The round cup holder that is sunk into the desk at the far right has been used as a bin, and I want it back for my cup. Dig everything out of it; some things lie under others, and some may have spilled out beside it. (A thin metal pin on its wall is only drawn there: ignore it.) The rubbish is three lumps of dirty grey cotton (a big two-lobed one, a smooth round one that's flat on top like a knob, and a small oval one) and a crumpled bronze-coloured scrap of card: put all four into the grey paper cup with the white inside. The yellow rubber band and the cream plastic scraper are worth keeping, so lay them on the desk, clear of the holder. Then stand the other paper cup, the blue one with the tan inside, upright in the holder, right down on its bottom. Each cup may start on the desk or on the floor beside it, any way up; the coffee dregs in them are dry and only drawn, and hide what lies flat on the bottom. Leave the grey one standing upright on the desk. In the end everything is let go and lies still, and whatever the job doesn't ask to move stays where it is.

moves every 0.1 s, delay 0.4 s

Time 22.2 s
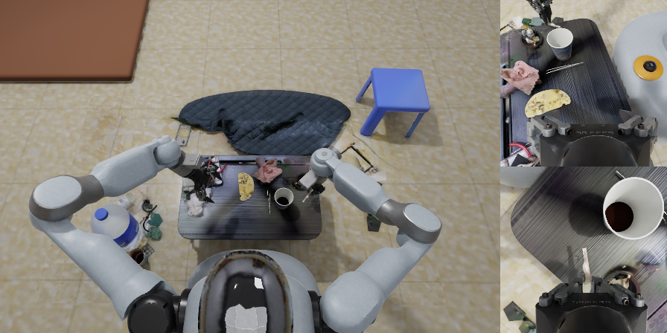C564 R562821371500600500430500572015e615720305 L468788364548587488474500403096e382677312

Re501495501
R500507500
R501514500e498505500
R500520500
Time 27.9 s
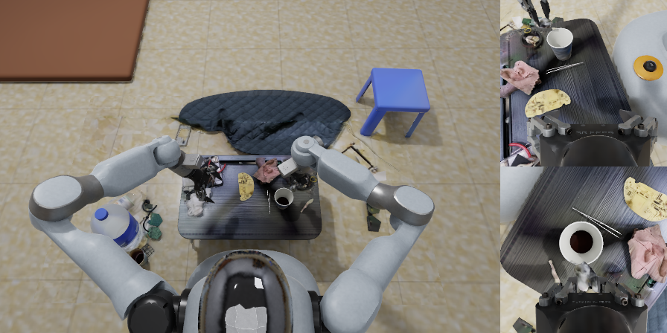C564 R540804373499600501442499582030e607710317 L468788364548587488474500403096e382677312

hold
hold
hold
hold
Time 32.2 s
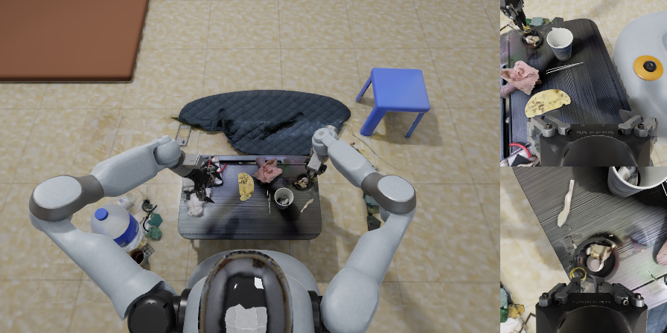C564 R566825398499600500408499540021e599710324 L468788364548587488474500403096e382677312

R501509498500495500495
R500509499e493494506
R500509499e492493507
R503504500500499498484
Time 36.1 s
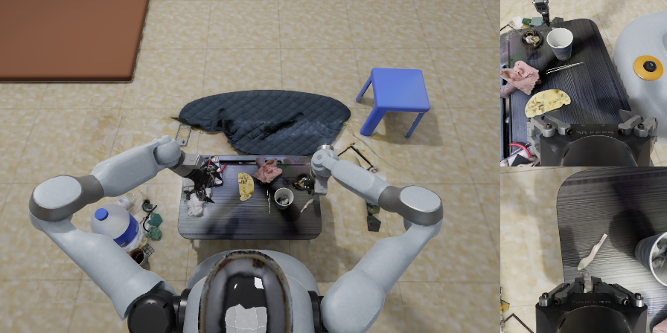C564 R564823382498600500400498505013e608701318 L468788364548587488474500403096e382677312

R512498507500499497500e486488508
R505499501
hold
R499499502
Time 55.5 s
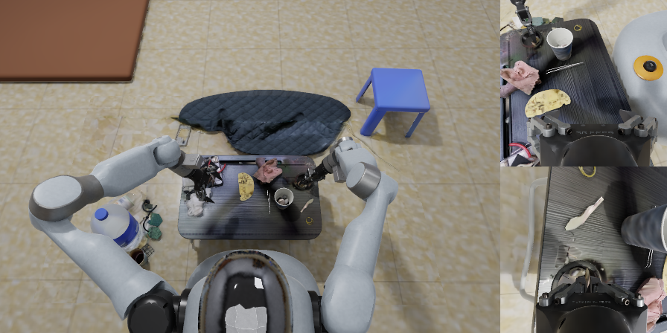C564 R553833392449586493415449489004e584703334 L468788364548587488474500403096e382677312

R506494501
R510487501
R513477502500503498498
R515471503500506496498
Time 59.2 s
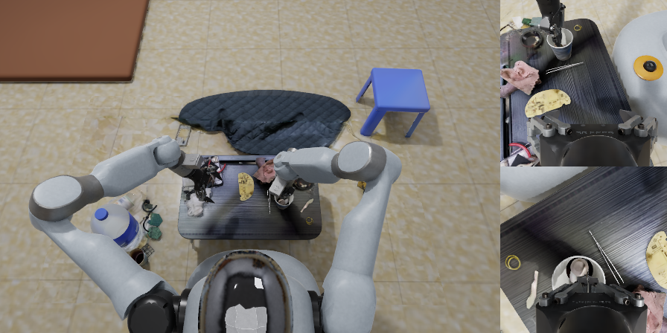C564 R530817370499600500413500549011e573670335 L468788364548587488474500403096e382677312

hold
R499490499499504500500
R500479499498509499500
R506465508497517498500
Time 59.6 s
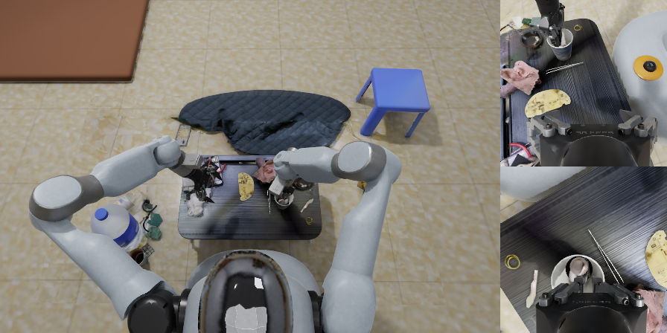C564 R530817370499600500413499549014e573669335 L468788364548587488474500403096e382677312

R513458513496523497500e521490489
R526474525497526496500e524506493
R532494530496527497500
R539518529495527496506
R540530529496526496506
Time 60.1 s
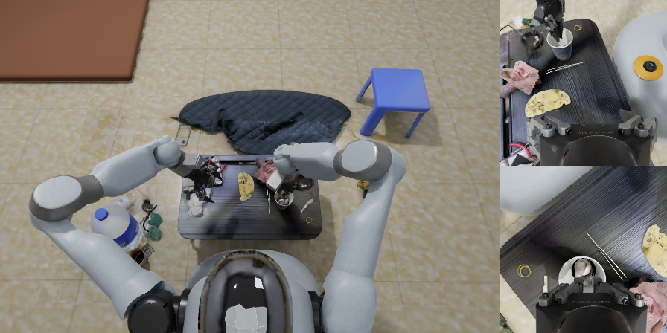C564 R533806370503600494426506567014e575668334 L468788364548587488474500403096e382677312

R538540524496522496506
R534542522496519497500e499552508
R526535516497516497500e499546505
R518527512498514498500
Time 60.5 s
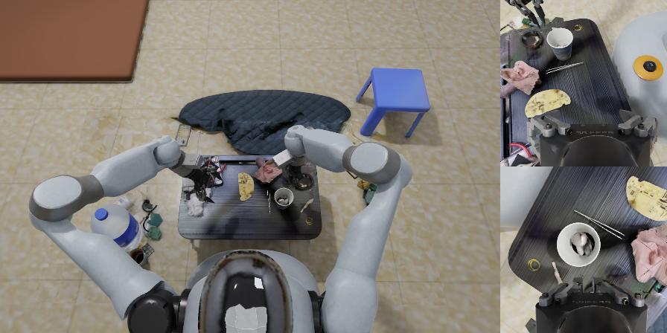C564 R546809381504599486456514589018e580676334 L468788364548587488474500403096e382677312

R508514506499507500500
R502505503
hold
hold
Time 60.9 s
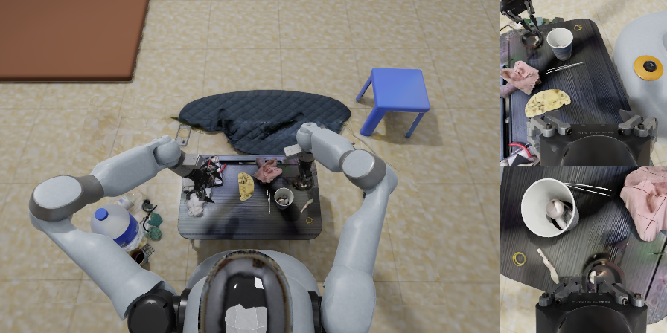C564 R557822387504598481478520596021e579691336 L468788364548587488474500403096e382677312

hold
hold
hold
R501508502500499500500
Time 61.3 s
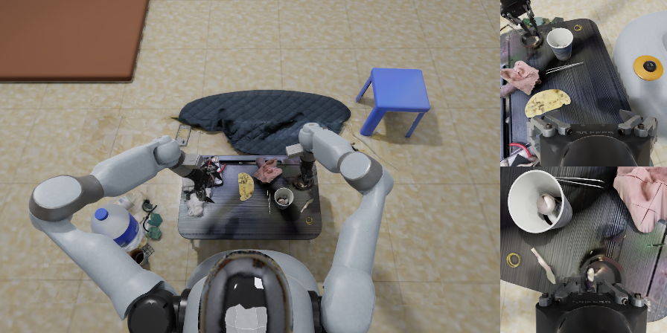C564 R557824388503598481480520596021e578695337 L468788364548587488474500403096e382677312

R502517503500497500500
R502521501
R501520499
R501518500
R501517499
R501511499500500499480e500513499
R501505499500500499480e502508498
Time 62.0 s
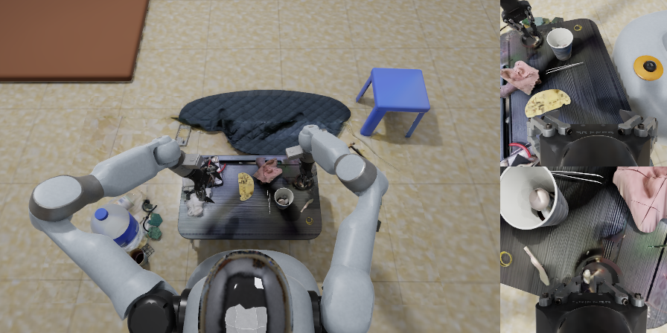C564 R557830389503598481477520595021e576699337 L468788364548587488474500403096e382677312

R498501500500500501488
hold
hold
hold
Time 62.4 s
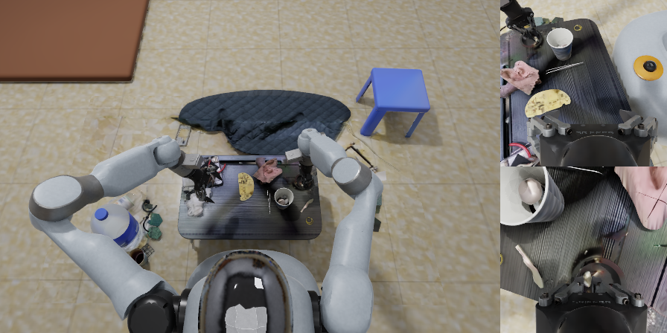C564 R557834389504598481477520595004e575704337 L468788364548587488474500403096e382677312

R501491499500498500498
R500482500501495500498
R499473501503492501498
R498469501503490502498
R494466495503489502498
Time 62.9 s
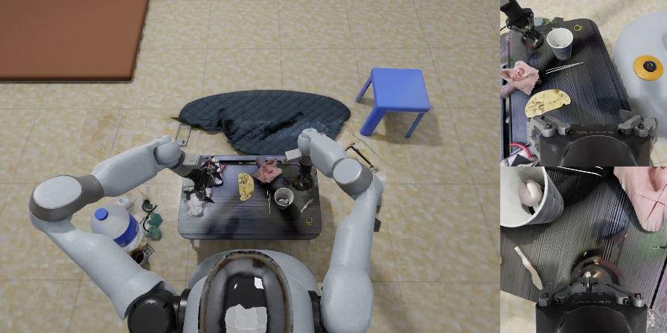C564 R558834388504598481476520595004e576702337 L468788364548587488474500403096e382677312

R488465492504488502498e522469490
R480461484504486503498e524467487
R472458480504485504498
R466462476505482504498
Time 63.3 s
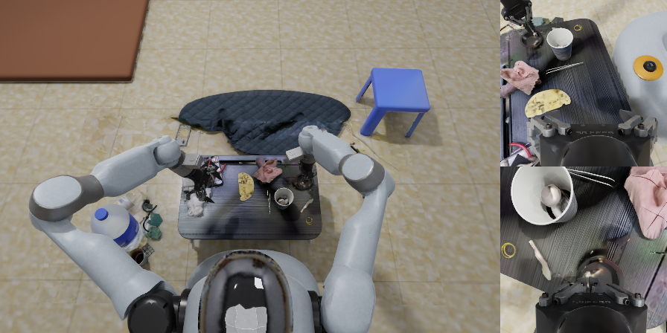C564 R557823388504599485464515592004e582692335 L468788364548587488474500403096e382677312

R464468472506481504498
R463482467505482504498
R463491467505483503498e508492493
R471498473503488502498e505501497
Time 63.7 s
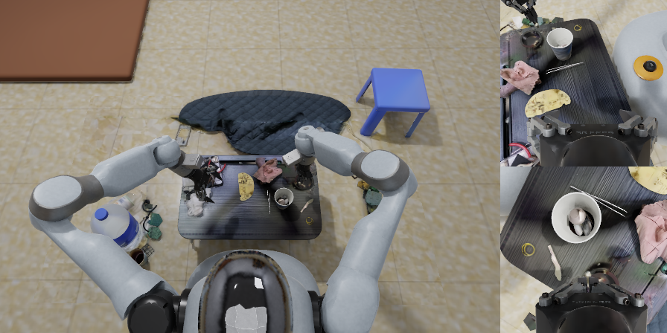C564 R549808381503600492445508583004e589680331 L468788364548587488474500403096e382677312

R476501479501492503498
R488502489501496501498
R496501495
hold
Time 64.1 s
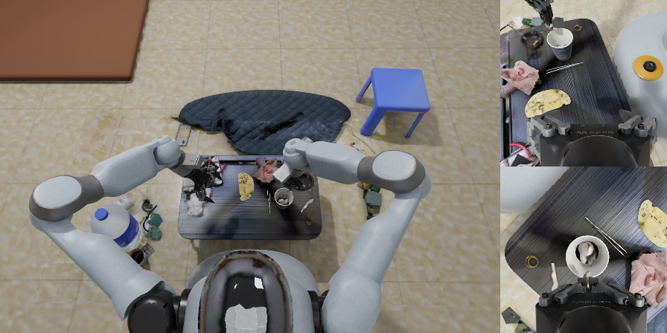C564 R536804370500600500428500569004e592674328 L468788364548587488474500403096e382677312

hold
hold
R503506505
R508512510
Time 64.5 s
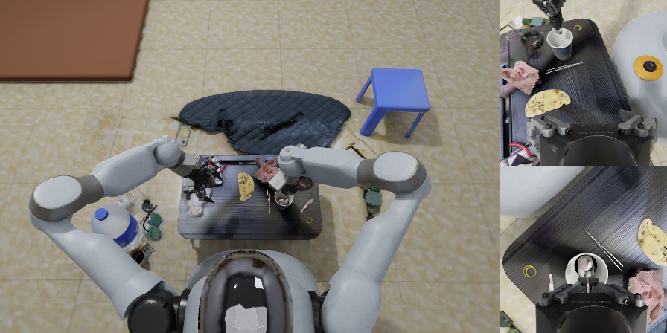C564 R533804368499600501426499567004e592674328 L468788364548587488474500403096e382677312

R508523507 L492503495500496499500
R504530502 L483506490501492499500
R501531497 L470512480501486499500
R501527497e498522505 L464515473501482498500
R501516498499500500517e501515502 L458518467501479497500
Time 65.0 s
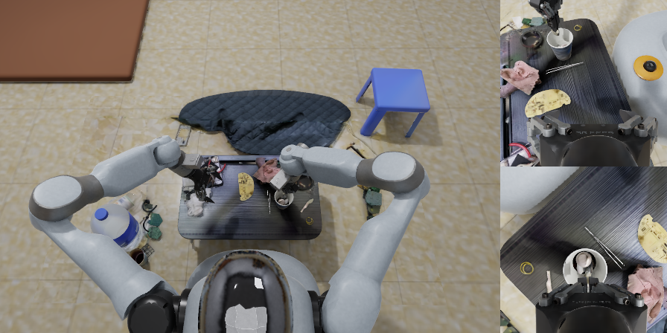C564 R535808371499600502425498567004e592677329 L467788364549587489476501403096e379678308

R500506498499500500517 L458517467502479497500
R501491501501502500513 L459516467502479497500
R500481501502504501500 L460516468502479497500
R502464500505507502500 L460517469501478497500
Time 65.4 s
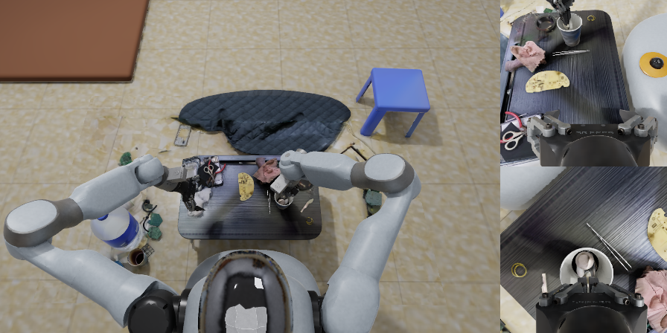C564 R535818370499600501425499566006e591682330 L452794356551586504502504400096e368683288

R505454498507509502500 L460518470502477496500
R520459488507509502500 L460521473503477496500
R534470480507509502500e551492456 L460524473502477497500
R544480473507510502500e555501447 L461527474502477497500
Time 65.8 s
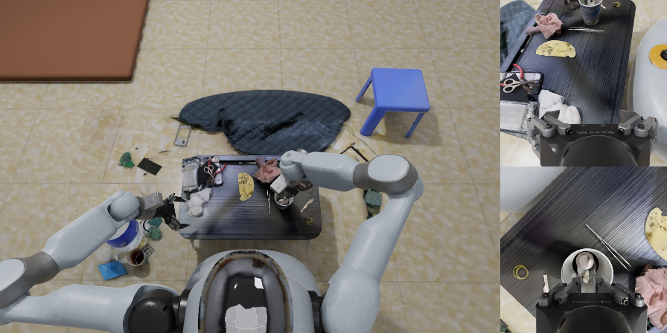C564 R536812370499600504429497571019e596680327 L433802343549584523532506406096e360694255

R542483470506510503500 L461529475502477497500
R542483471506510503500 L460534475501477497500
R543484472507510502500 L460536477501477497500
R543484472507510502500 L461540478501477497500
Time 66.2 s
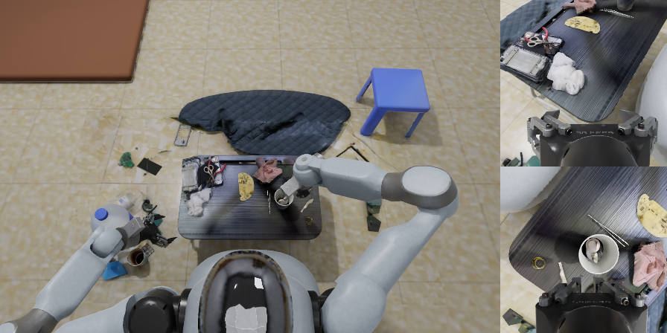C564 R548799364498599515440487579019e611675312 L416811334542580542562509422096e365705226

R543484471506510503500e535529414 L462542480501477498500e524527472
R541484473506510503500e527541408 L465544483501477498500e526534475
R538484474506510503500 L467544486502477497500
R528487481505508503500 L467546487503477497500
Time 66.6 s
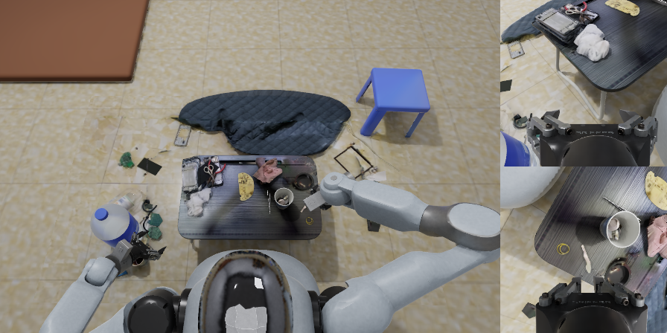C564 R566793354499597525451477584019e628679285 L400824325529577556584508446096e373712210

R519491487504506503500 L467547486502478497500
R509494494503503501500 L468548486502478497505
R502497498 L467547488502478498505
L469547487501478498500
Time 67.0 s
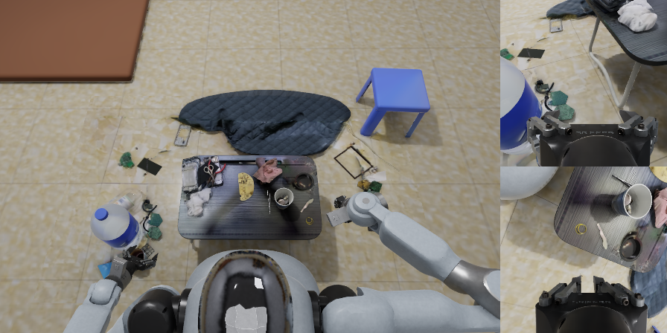C564 R582787344500595533463470588019e636692255 L386842319511574566597506476096e384724202

L470544488502479498500e534541504
L476534491502483498500e528533505
L481526492501487498500
L489512498501494499500
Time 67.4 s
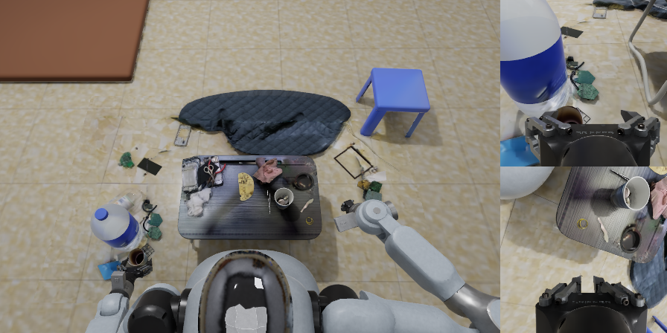C564 R585786342500594535465467588019e636699245 L373860314493573568600503507100e395739200

L496505499
hold
hold
hold
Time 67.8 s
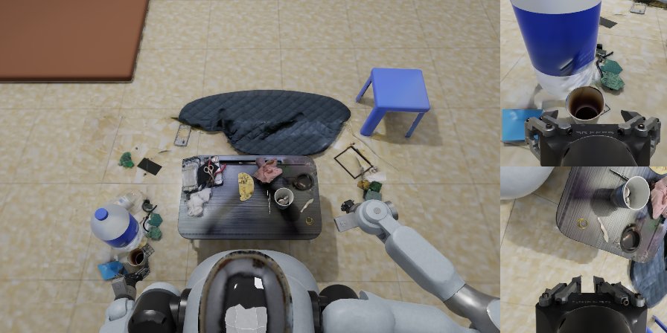C564 R585786342500594535465467588019e636699244 L366871311483571568597500525100e403749202

L499505505
L498510510
L496517518
L494523522
L494521521
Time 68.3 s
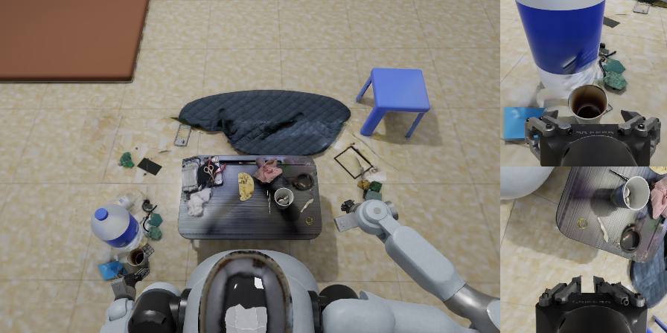C564 R585786342500594535465467588019e636699244 L366872312483571568597500525100e403751204

L494517516
L496514511
L497512510
L499507505499500500495
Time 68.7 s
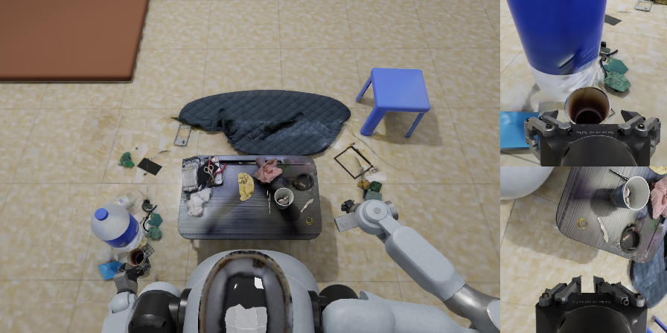C564 R585786342500594535465467588019e636699244 L364879319483571568597500525100e403757211

L500502502499500500495
L500501499500500501490
L500500500500500501490
L500501499500500500490
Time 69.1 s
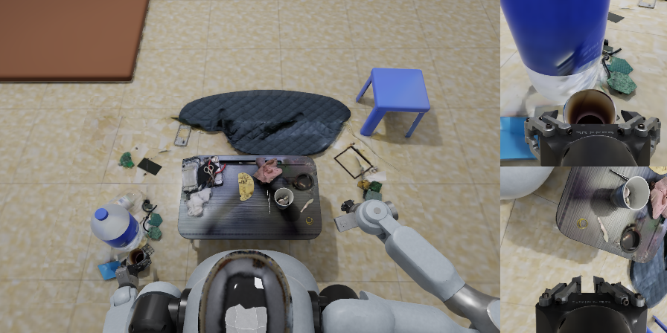C564 R585786342500594535465467588019e636699244 L363883323483571568597500525100e403761217

L500500500500500500490
L500500500500500500490
L500500500500500500490
L500500500500500500490
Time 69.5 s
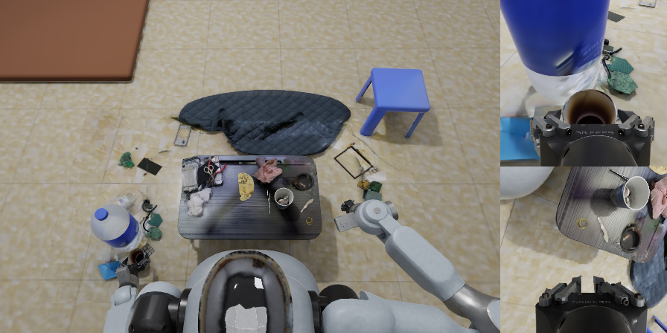C564 R585786342500594535465467588019e636699244 L363883323482572568597500525088e403761217

L500500500500500500490
L500500500500500500490
L500500500500500500490
L500500500500500500495
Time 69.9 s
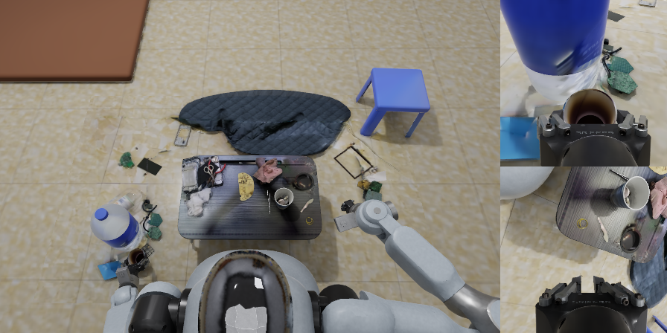C564 R585786342500594535465467588019e636699244 L363883323482572568597501525075e403761217

L500500500500500500495
L501489499500501500495
L502478498500503500505
L503460499500506500500
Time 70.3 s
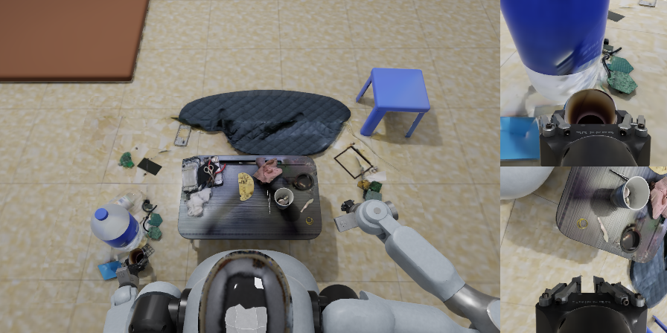C564 R585786342500594535465467588019e636699244 L363883323482572568597501525074e403760216

L505447499501507500500
L509440503501508500500e488466471
L513440504501509500500e490467474
L513437508502509501500
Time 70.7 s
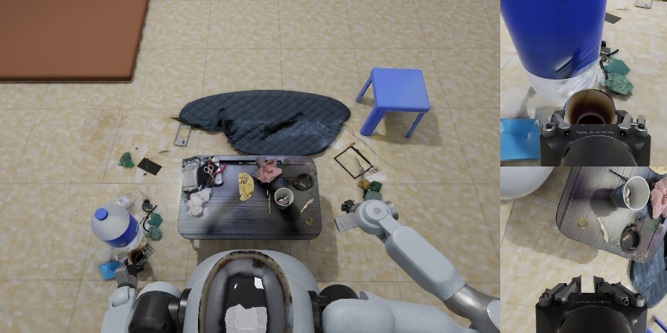C564 R585786342500594535465467588019e636699244 L364876322485572567598500521074e401755212

L513438506501508501500
L515439506501509500500
L515439506501509500500
L516440507500509500500
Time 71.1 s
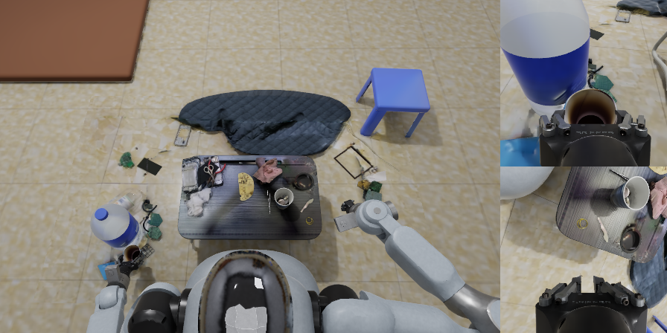C564 R585786342500594535465467588019e636699244 L367853322492572569599500510074e395742202

L520441508500510500500
L526444511501511501500e498477490
L531448512501510501500e500483492
L538452515501510500500
